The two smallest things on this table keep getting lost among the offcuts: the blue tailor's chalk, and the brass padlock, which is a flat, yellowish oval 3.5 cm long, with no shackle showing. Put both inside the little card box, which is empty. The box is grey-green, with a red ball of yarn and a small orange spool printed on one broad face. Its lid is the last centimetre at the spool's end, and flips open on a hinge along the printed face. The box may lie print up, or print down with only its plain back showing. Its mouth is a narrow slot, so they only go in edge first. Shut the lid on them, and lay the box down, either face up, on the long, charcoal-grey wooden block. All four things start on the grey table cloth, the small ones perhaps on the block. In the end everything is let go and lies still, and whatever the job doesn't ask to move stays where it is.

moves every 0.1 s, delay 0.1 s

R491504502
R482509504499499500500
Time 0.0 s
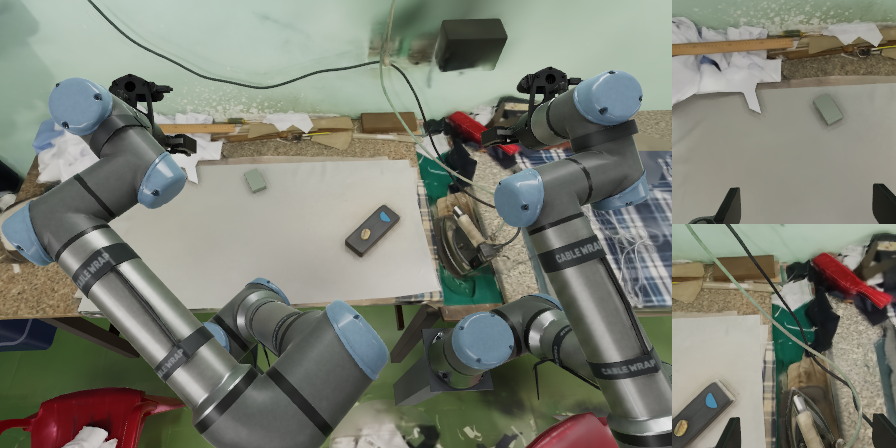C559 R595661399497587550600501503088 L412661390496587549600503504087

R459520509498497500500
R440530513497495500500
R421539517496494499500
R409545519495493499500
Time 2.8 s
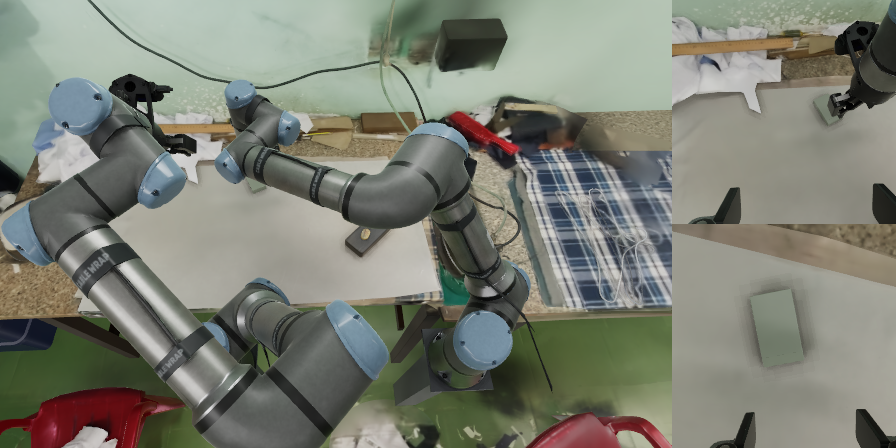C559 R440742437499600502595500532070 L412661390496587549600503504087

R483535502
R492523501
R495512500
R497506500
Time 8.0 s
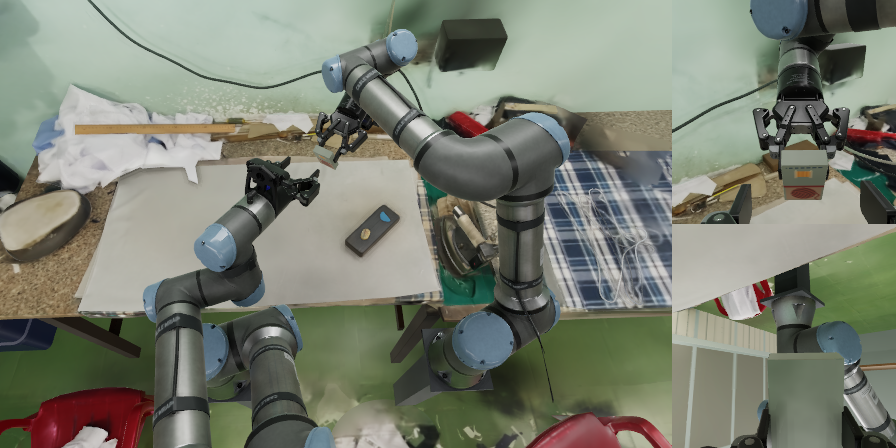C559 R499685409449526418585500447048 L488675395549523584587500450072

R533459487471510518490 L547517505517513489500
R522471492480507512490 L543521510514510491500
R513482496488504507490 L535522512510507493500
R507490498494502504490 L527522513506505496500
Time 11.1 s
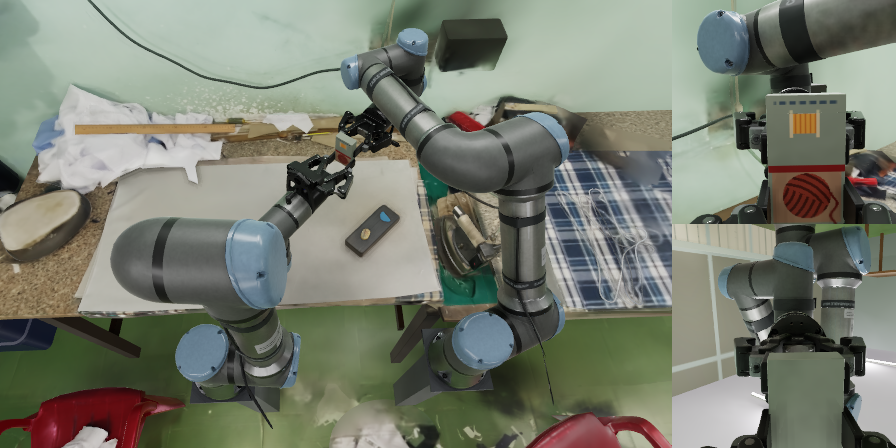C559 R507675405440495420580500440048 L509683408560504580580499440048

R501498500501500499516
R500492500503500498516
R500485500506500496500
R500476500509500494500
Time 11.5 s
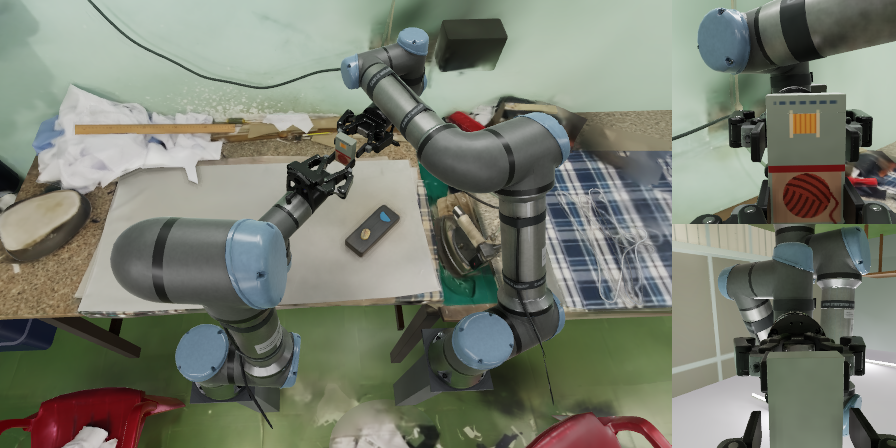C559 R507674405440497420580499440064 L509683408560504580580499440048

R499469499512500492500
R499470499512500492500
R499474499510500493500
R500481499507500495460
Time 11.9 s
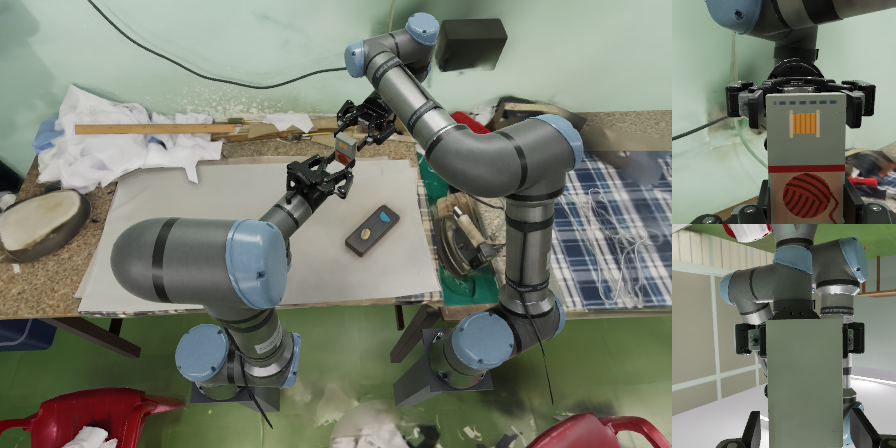C559 R507667405440508420580499440064 L509683408560504580580499440048

R500488500505500497460
R500493500503500498460
R500497500
R500498500501500500460
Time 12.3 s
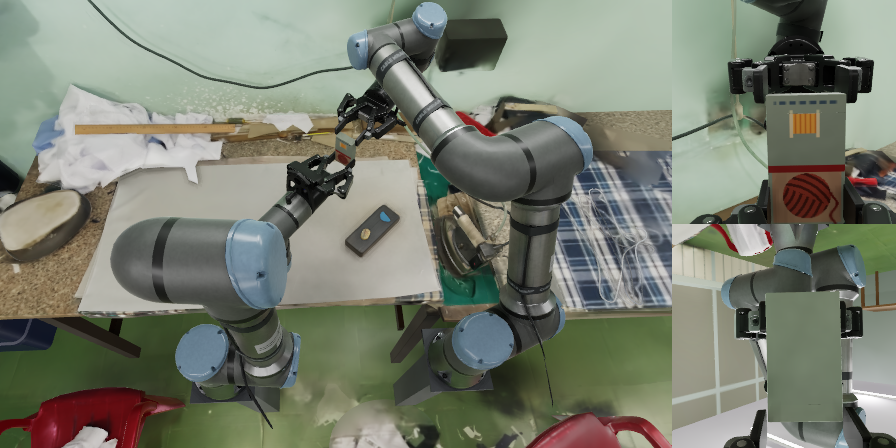C559 R507665405441513421580499440048 L509683407560504580580499440048

R500499500500500500460
R500499500500500500460
R500499500500500500460
R500499499503500498490
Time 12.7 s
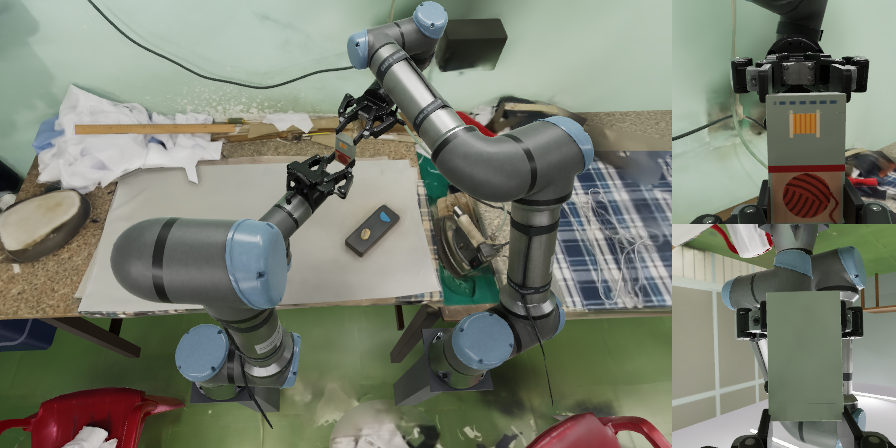C559 R507665405441513421580500440048 L509683407560504580580499440048

R500499499506500496490
R499500498515500490490
R498500497522500485490
R498501496528500480490
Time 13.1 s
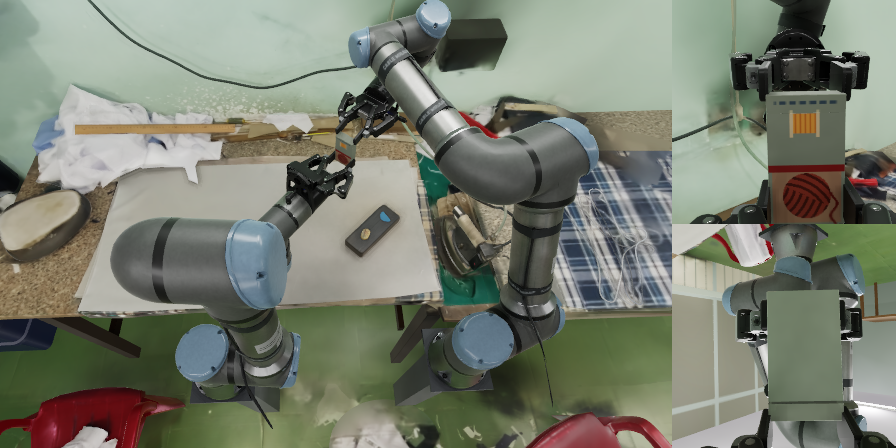C559 R507664404442525422580500440048 L509683407560504580580499440048

R497501496533501477490
R497502497535501475490
R497502497537501474490
R497503498538501474490
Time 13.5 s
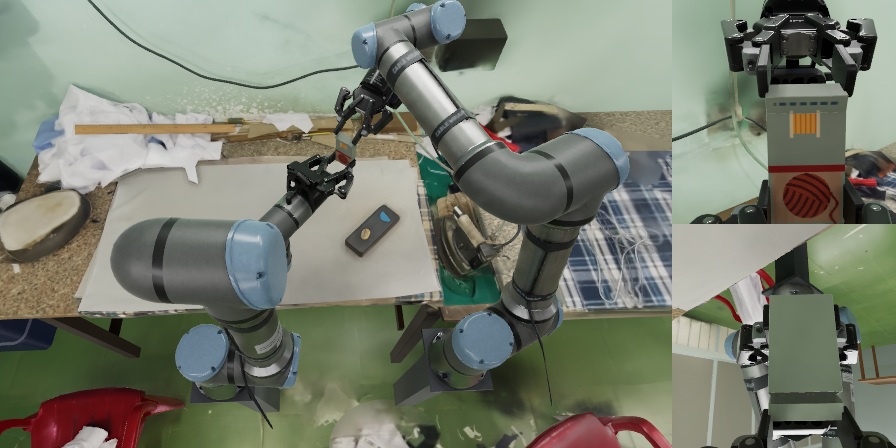C559 R506664403450553432581500441048 L509683407560504580580499440048

R497503498538501474490
R497504499539501474490
R498504499539501474490
R498504499539502474490
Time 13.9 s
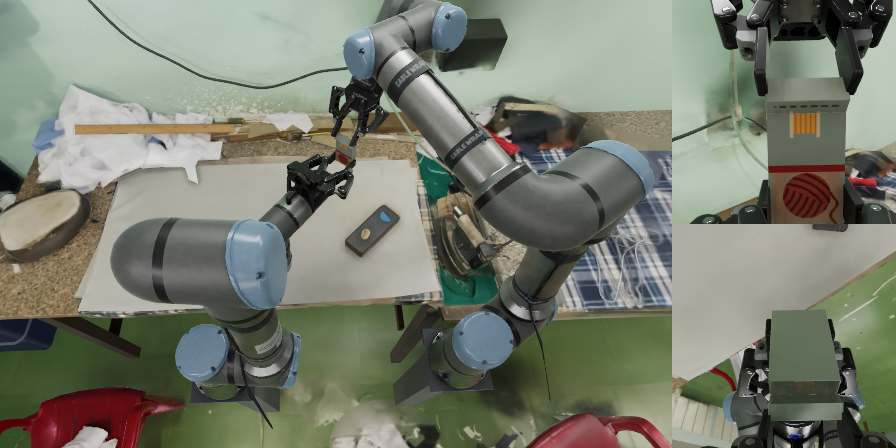C559 R505665402466582453581499441047 L509683407560504580580499440048

R498504499539501474490
R498505500539501474490
R498505500538501474490
R499505500538501474490
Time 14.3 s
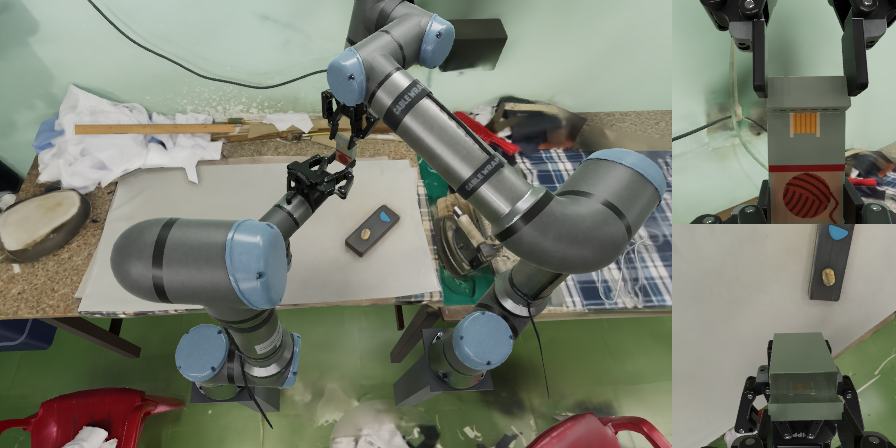C559 R505666402490598486580499440047 L509683407560504580580499440048

R499504500537501475490
R499504501531501479490
R499503501525500483490
R499502501517500489516
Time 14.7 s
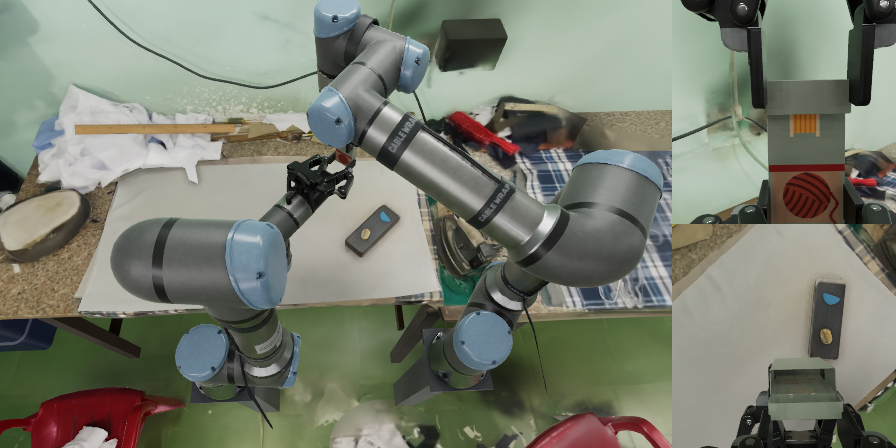C559 R505667401508599510580499439047 L509683407560504580580499440048

R500501501510500493516
R500501501506500497516
R500501501503500498516
R500501500502500499516
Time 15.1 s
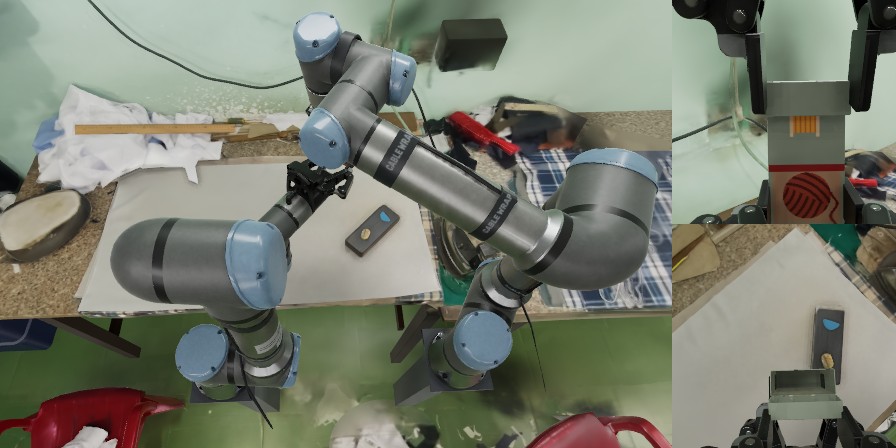C559 R505667402514597518580500439060 L509683407560504580580499440048

R499502500
R499502500
hold
hold
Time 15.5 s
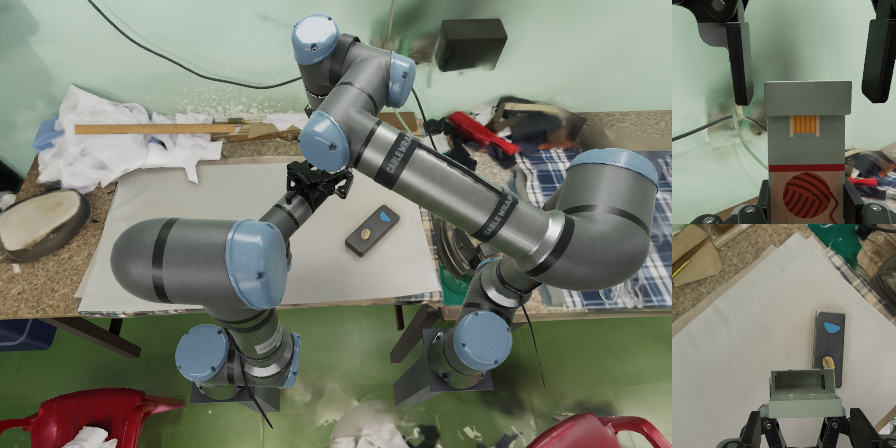C559 R505667402514597519580500439063 L509683407560504580580499440048

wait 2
R499493499
R499485498
R504475505494500504500
R509466513490499507500 L500500501
R524472534480499513490 L497499502503500498490
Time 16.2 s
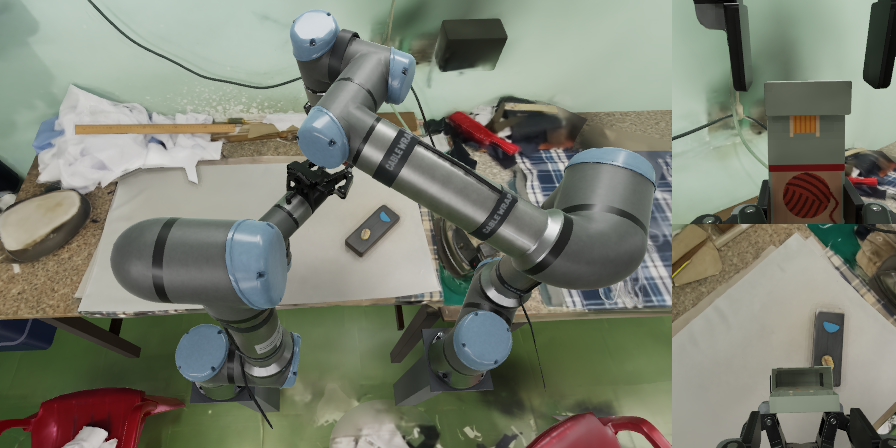C559 R505664402513598517580499440063 L509683408560504580580499440048

R538479552473498518490 L494499503505501497490
R548501553473493518486 L490498505508501495490
R553521548475488517486 L487497507510502493490
R554549526484478511489 L484497508512502492490
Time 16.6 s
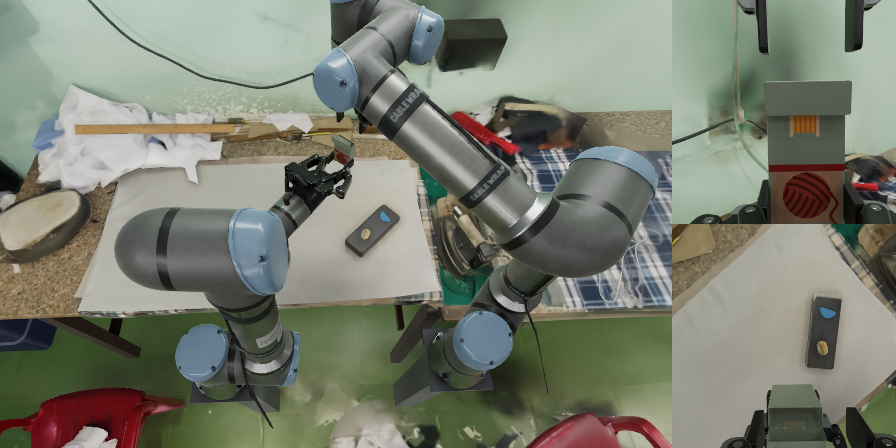C559 R516662414498600494583498444052 L507683409560497580580499439048

R552571506492471506495 L482497509513503491490
R549589490499464502495 L481497509514503491490
R547599480504460500500 L480497510514503490490
R545605475506457500500 L478497510515504490490
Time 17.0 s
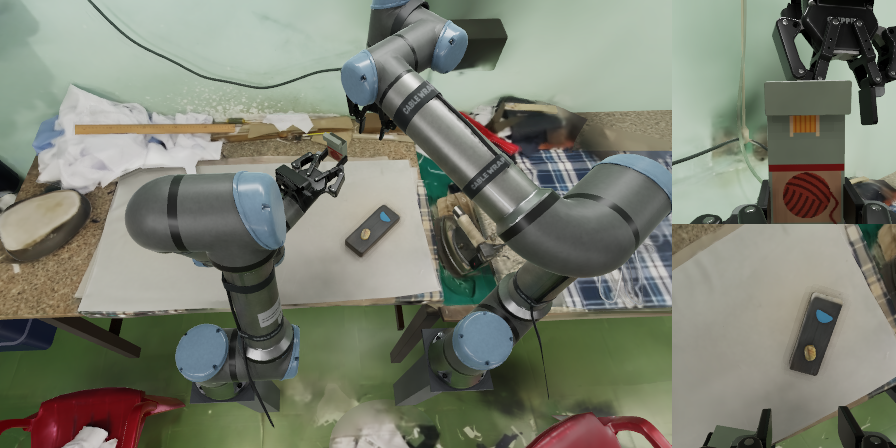C559 R527682413497599489595499469048 L502682411561484577578499438048

R543609473507456500500 L477497511515504489490
R541611473507455501500 L476497511517504488490
R540612472507454501500 L474498512517504487490
R537612474506455501500 L474498512518504487490
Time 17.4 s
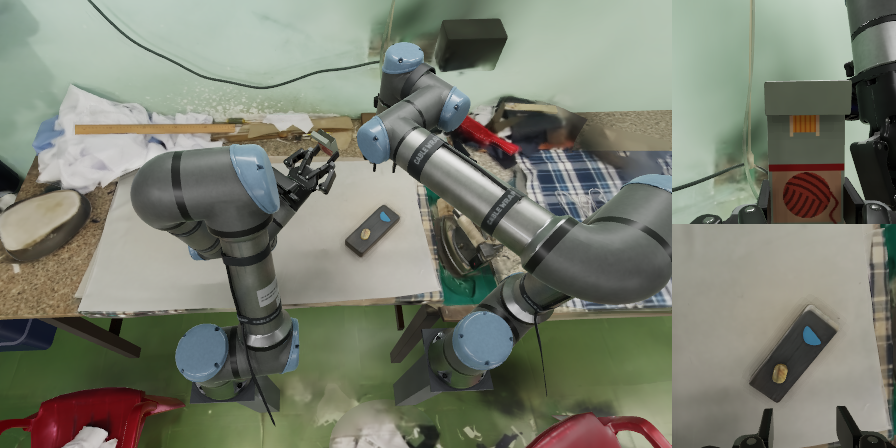C559 R536706407500600494600500501046 L498681414561470573576499435048

R535612476505455501500 L473498512518504486490
R527606483504462501500 L478498510515504488490
R520600489503469501500 L481498508513503490490
R513581495502480501500 L488499505508502494490
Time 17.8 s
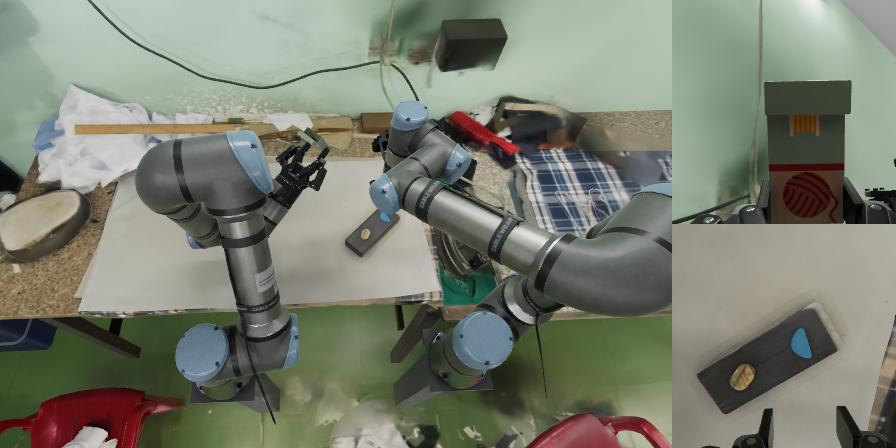C559 R543732402501600498593500536046 L492680417559454566574499433048

R507564499501488501500 L492499503505501496490
R504542501501494501500 L496500501503501498490
R502525501501497501500 L498500501
R501513501
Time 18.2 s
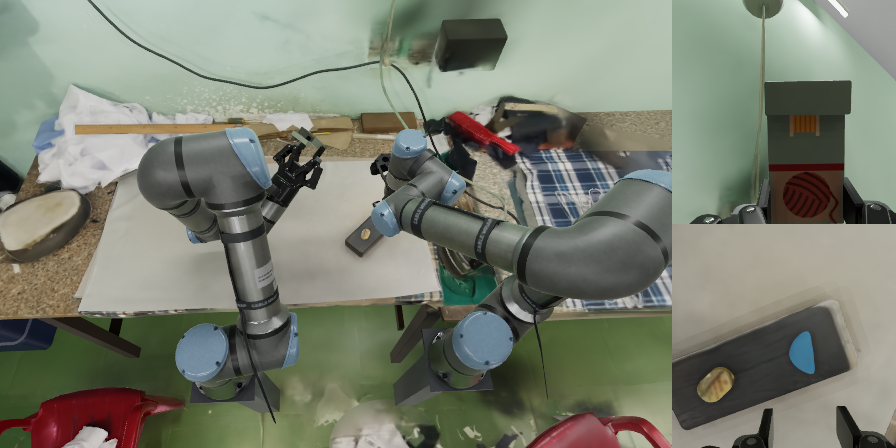C559 R545747402500600499589500545046 L490680418558449563573499432048

R500506501
R500502501
hold
hold
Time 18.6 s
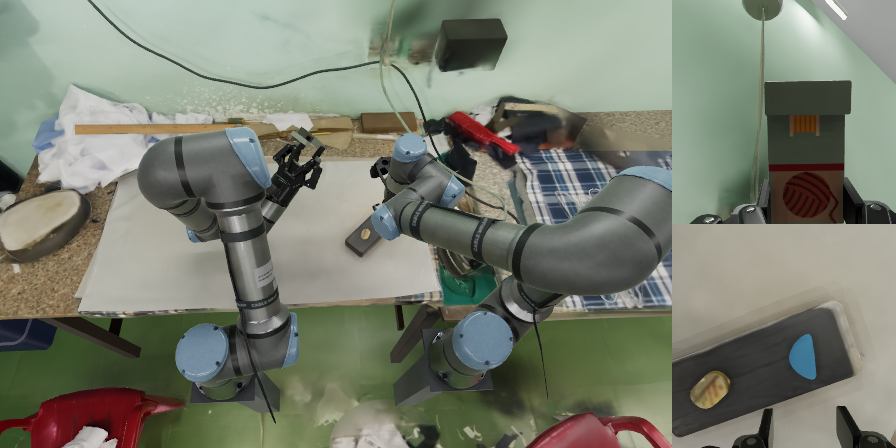C559 R545749402500600500589500546046 L490680418559448563573500432048

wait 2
R499504503500498499500
R497508506500496499500
R495517512500493499500
R492524517500490500500
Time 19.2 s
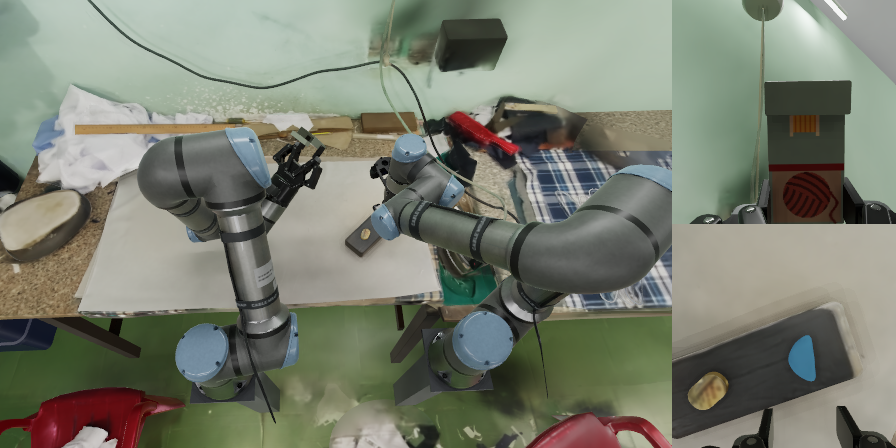C559 R545750403500600499588500547046 L490680418558448563573500432048

R493527516500491500500
R494527514500492500500
R496522509500495500500
R497517506500497500500
